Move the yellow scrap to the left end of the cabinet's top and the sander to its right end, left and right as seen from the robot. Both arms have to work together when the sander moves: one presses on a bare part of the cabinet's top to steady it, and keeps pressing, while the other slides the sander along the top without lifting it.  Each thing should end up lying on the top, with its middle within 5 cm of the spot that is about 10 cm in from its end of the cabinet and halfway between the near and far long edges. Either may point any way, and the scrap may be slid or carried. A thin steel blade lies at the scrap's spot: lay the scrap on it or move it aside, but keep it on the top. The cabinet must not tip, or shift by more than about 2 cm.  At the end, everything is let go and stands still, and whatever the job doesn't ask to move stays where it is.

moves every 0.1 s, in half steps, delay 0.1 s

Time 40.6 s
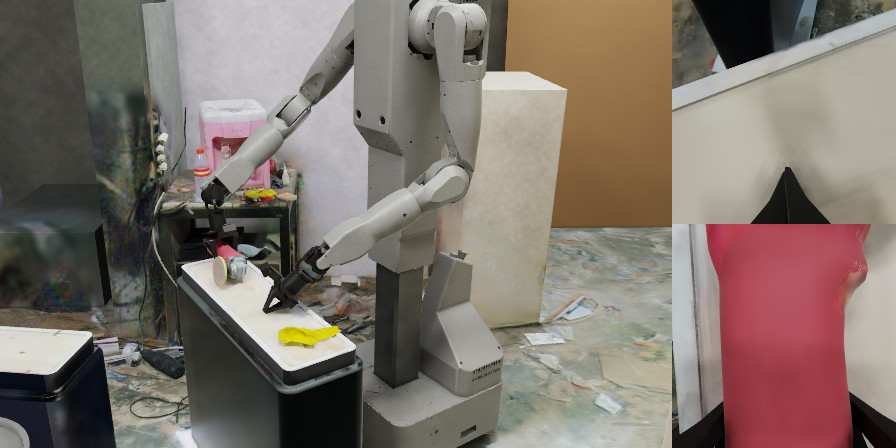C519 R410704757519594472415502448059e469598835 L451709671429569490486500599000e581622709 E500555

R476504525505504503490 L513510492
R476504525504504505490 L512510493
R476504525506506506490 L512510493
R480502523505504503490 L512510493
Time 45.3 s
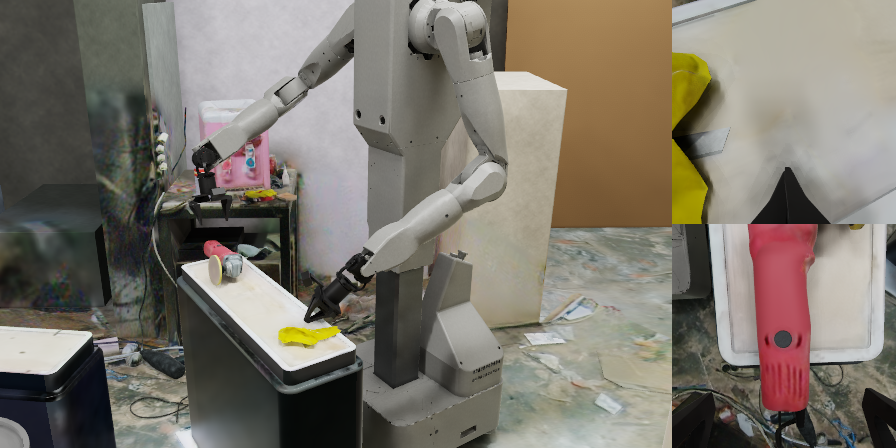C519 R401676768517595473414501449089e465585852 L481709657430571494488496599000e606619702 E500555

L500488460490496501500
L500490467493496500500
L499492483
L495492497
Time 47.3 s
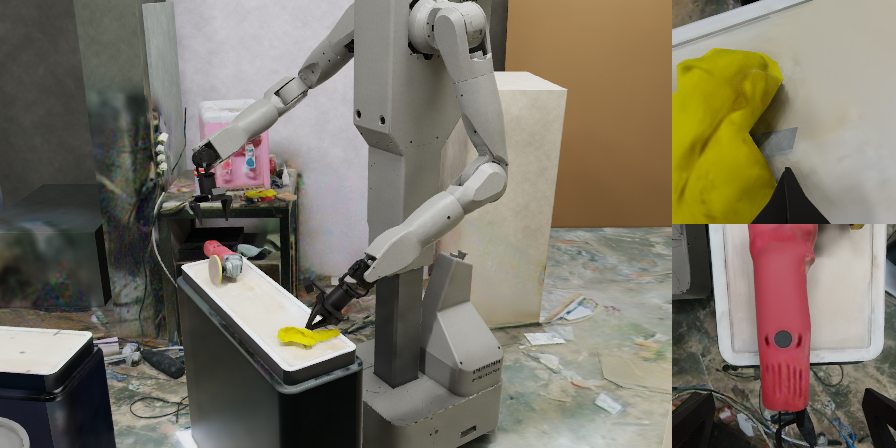C519 R401676768517595473414501449089e465585852 L483709645430571491486499599000e605619697 E500555

L505484482
L506466499
L503444514499500502523
L507440526500500500523
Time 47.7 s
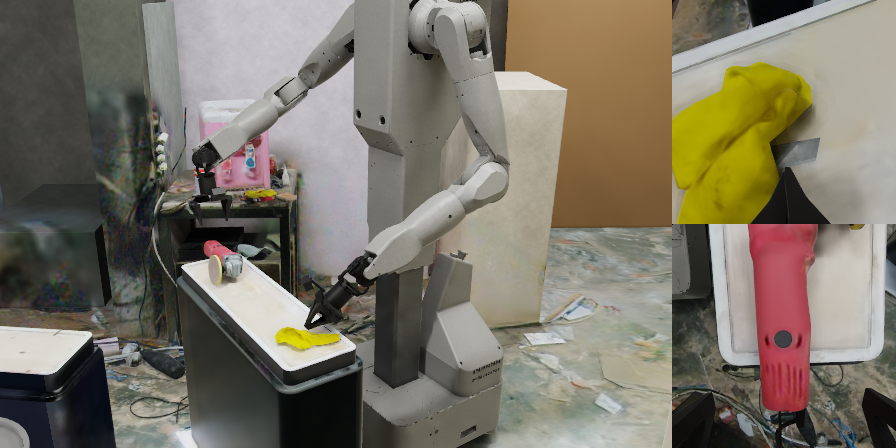C519 R401676768517595473414501449089e465585852 L482703641430571490485500599004e607619696 E500555

L516430530501500498540
L516418530500500500540
L513426523500500500540
L512446518500500500537
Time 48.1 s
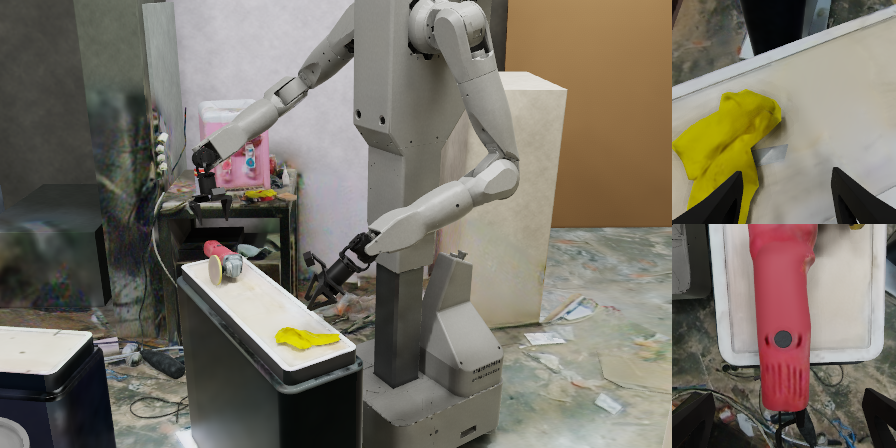C519 R401676768517595473414501449089e465585852 L483688647430571490486500599060e614617699 E500555

L509476511500500500524
L508494503498500499510
L507504497
L504504498
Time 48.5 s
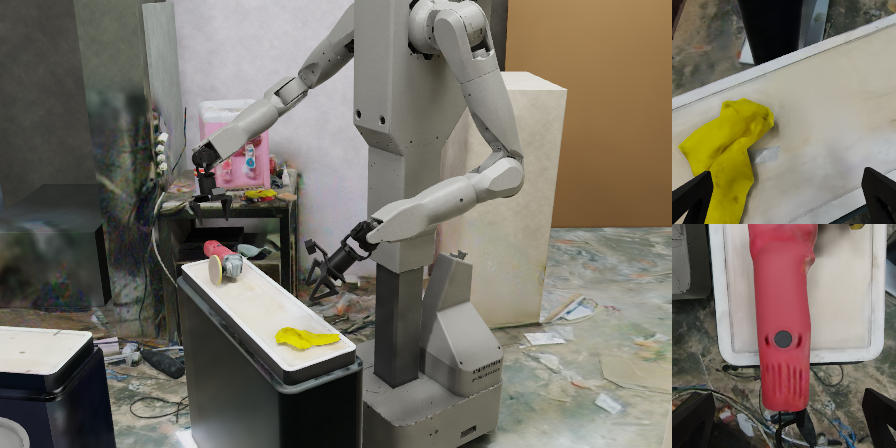C519 R401676768517595473414501449089e465585852 L484683649430570490486500599090e618617700 E500555

L504504498
L504502498
hold
hold
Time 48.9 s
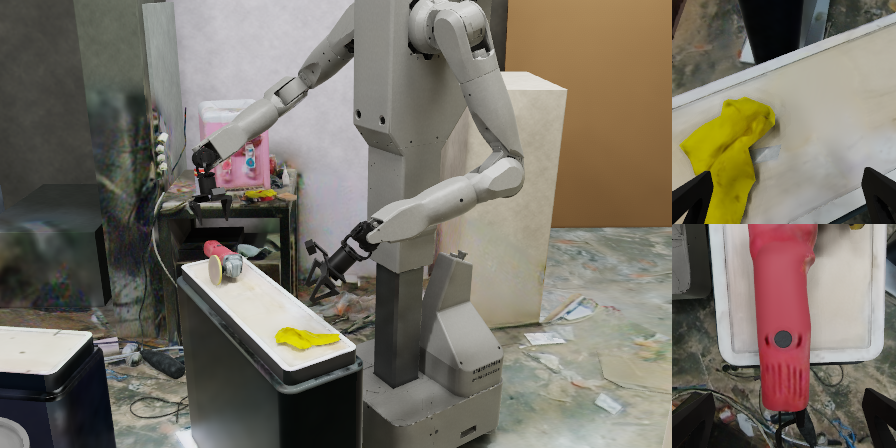C519 R401676768517595473414501449089e465585852 L484683649430570490486500599090e618616700 E500555

hold
hold
hold
hold
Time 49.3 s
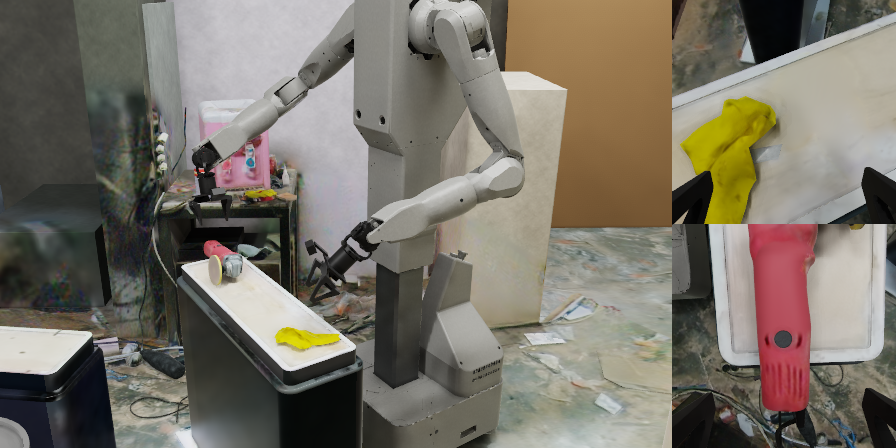C519 R401676768517595473414501449089e465585852 L484683649430570490486500599090e618616699 E500555

hold
hold
hold
hold
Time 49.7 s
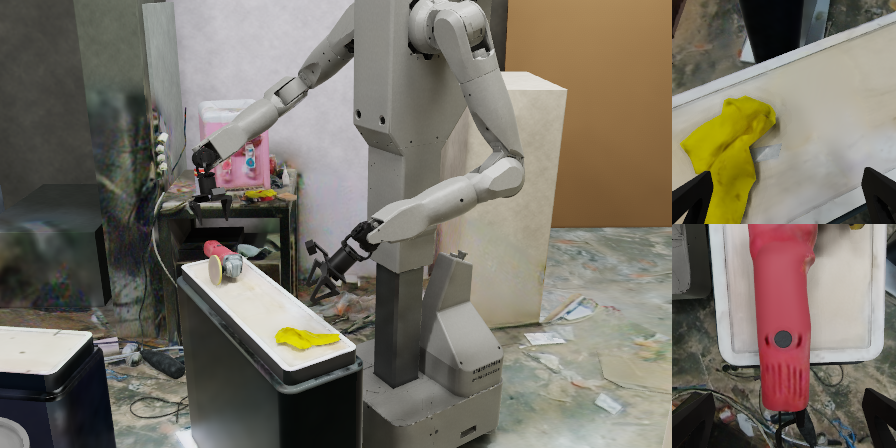C519 R401676768517595473414501449089e465585852 L484683649430571490486500599090e618616699 E500555

done
